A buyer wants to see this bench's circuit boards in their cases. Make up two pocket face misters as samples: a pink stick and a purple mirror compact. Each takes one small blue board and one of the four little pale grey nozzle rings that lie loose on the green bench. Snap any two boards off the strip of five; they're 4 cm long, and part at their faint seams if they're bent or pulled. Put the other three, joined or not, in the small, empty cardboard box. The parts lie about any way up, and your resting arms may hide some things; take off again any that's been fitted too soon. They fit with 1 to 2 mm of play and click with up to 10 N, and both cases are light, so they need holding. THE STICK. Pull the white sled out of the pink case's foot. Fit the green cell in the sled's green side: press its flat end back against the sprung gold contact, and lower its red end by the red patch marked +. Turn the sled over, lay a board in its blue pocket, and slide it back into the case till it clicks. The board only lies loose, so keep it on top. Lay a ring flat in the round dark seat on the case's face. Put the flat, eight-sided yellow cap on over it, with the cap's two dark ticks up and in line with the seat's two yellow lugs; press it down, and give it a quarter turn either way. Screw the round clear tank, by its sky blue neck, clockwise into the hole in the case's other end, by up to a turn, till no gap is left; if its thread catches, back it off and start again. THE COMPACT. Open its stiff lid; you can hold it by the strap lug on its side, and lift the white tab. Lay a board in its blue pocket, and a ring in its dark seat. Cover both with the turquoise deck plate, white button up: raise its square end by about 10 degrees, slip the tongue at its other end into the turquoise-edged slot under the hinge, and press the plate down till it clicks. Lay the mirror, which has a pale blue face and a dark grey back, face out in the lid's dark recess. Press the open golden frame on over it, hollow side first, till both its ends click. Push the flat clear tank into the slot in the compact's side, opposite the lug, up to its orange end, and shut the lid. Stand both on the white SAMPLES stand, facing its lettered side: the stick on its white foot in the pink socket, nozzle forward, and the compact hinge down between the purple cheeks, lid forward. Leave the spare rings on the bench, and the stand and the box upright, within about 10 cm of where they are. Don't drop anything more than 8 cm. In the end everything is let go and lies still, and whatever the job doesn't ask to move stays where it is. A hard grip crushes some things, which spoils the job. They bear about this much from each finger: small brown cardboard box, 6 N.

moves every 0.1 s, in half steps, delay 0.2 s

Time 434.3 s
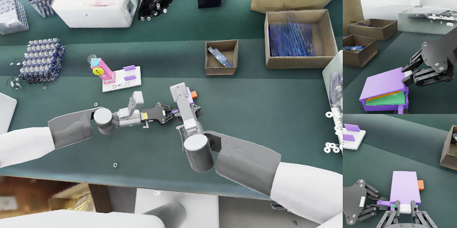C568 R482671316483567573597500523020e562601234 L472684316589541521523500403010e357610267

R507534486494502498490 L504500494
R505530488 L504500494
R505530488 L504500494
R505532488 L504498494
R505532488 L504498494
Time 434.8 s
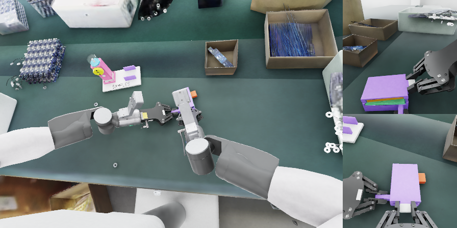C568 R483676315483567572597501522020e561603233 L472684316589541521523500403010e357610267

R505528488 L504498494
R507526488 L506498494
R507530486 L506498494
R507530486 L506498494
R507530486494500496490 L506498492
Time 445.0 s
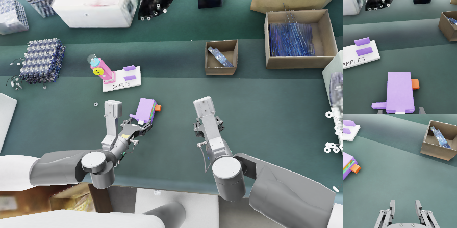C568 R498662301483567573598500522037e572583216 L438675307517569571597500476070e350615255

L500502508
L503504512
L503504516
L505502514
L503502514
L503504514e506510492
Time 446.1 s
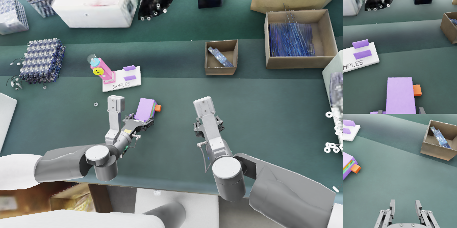C568 R498662301483567573598500522037e572583216 L439677312517568571597500476070e351617255

L503504516
L503506514e506510494
L505506514e508512494
L505510512
L503508512
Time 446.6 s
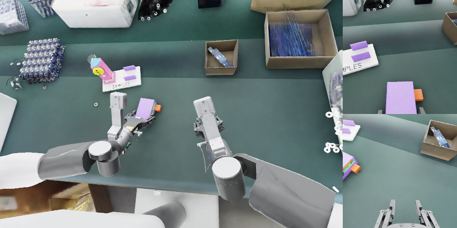C568 R498662301483567573598500522037e572583216 L440679316517568571597500476070e353618255

L503508512
L502506510
L502504510
L503504512
L502502508
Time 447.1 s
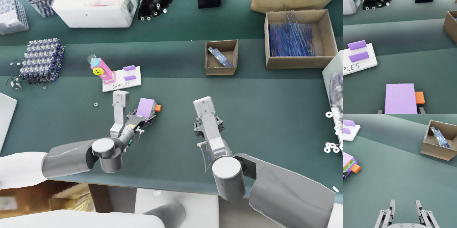C568 R498662301483567573598500522037e572583216 L440681318517569571597500476070e354619255

L502500504e504508494
Le502506494
hold
L500502502500500500477
L500500502500500500477
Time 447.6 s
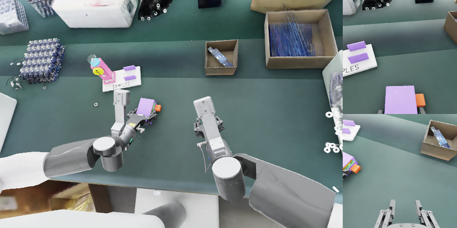C568 R498662301483567573598500522037e572583216 L441681319517568571597500476070e354620255

L500500500500500500485
L500500500500500500488
L500500500500500500488
L500500500500500500488
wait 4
L500492500
L500484500
L500466502
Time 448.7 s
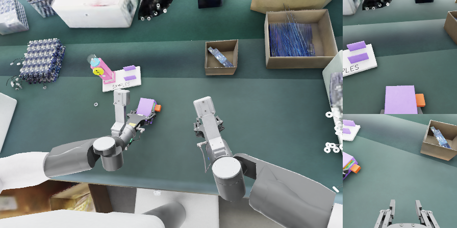C568 R498662301483567573598500522037e572583216 L441681319517569571597500476060e354620255

L500452506500502502490
L500450510500508510490
L499454514501514514490e496488510
L495466518499520520490e497486514
L493478520497522524490
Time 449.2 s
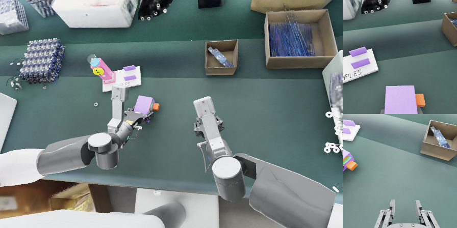C568 R498662301483567573598500522037e572583216 L440674319516571569596505472060e353617257

L493480522497524528490
L491480522499524528490
L493482522499524528490
L493486520497524528490
L493484522497526530490
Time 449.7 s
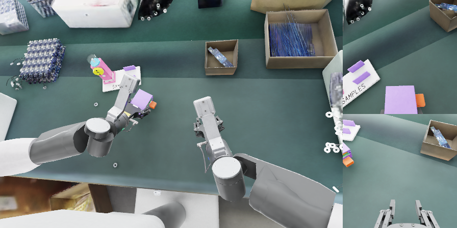C568 R498662301483567573598500522037e572583216 L439670322513577563584525452060e354612262

L493482520497526530490
L493482522497524528490
L493484522497524528490
L493486522499526528490
L493486524499528526490e510432542
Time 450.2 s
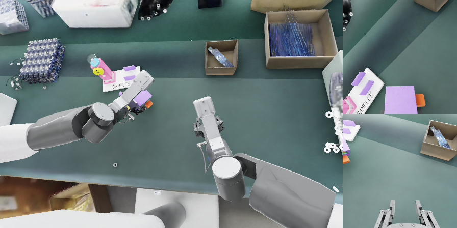C568 R498662301483567573598500522037e572583216 L436667326504582557558544432060e357603271

L491486526499528526490e508420544
L486480535501530528490
L487484531501530526490
L485488529501528524490
L487490529499528526490e530396535
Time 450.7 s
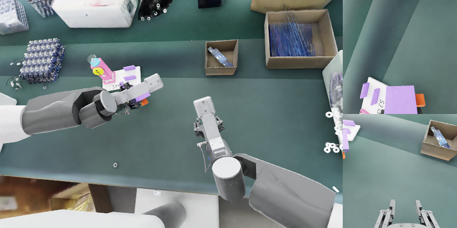C568 R498662301483567573598500522037e572583216 L435665331501584554527552419060e360587279

L485488531501530526490e542384532
L484480539503532528490
L482484535501530528490
L486486533501530526490
L485488531501530526490e554424505
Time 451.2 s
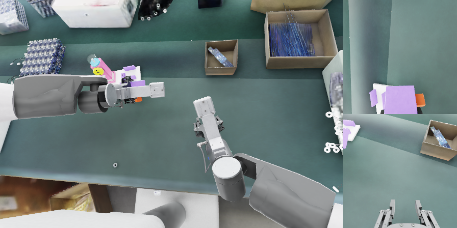C568 R498662301483567573598500522037e572583216 L433664336497586552496552414060e367568285

L485488531501528526490e552434501
L486486533501530526490
L485488531501530526490
L485488531501528526490
L485488531499528526490e518486499
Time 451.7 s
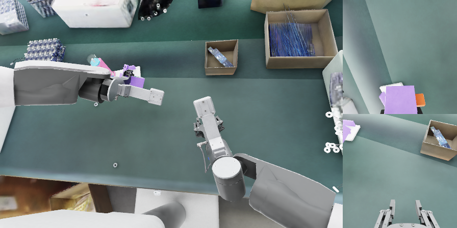C568 R498662301483567573598500522037e572583216 L430663342492585552462545420060e379552286

L485488531499530526490e508494500
L489494527499528522490
L489494525499528524490
L485490529499528526490
L485488531499530526490e502502500
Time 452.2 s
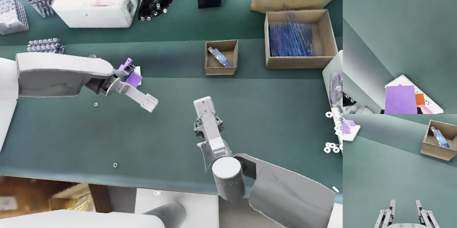C568 R498662301483567573598500522037e572583216 L428661348487584553430530435060e386547286

L485488531499530526490e490510502
L489494525497526522490
L489498527501528520490
L486500533505530520490e492510504
L482504533507530518490e478520505
